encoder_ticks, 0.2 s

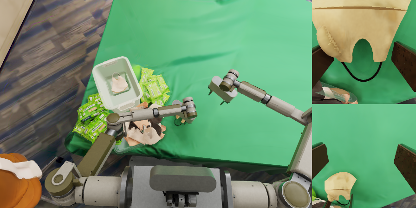R joints -10 55 -91 -98 -85 -81, 516 -285 147, 0 0 -100, -68 -73 0, 84. L joints 24 108 -59 -67 85 -40, 408 -77 54, -2 1 -100, -62 -79 0, 76. Camera 43 57 1278, 35 2 -94, 3 -100 -1
1936,2675,1014,931,1085,1132,84,2327,3273,1380,1283,3020,1598,76

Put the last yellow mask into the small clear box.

1936,2675,1014,931,1085,1132,84,2279,3257,1328,1246,3043,1631,74
